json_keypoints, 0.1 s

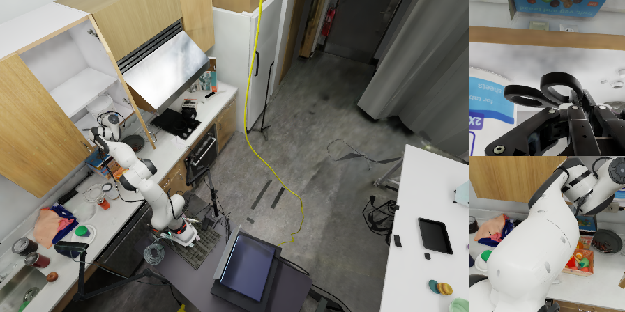R 806 -114 562, 72 17 -67, -22 98 0, 8. Camera -697 215 1871, 35 -47 -81, -80 -60 0
{"arm": {"points": [719.1, -134.2, 642.0, 809.1, -128.1, 561.6, 802.9, -100.6, 561.7]}}

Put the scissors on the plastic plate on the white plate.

{"arm": {"points": [647.0, -131.2, 646.8, 736.2, -129.7, 565.9, 733.6, -109.8, 565.9]}}
